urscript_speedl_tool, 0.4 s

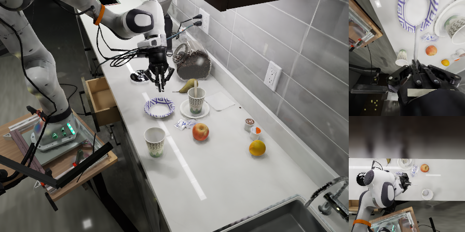R -56 666 876, 10 84 -54, 97 5 26, 9. Camera 876, 0 68 73, 100 0 0

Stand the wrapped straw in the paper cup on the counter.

speedl(in_tool([-0.133, -0.049, 0.036, 0.37, -0.52, 0.28]), a=5)
rq_move(255)
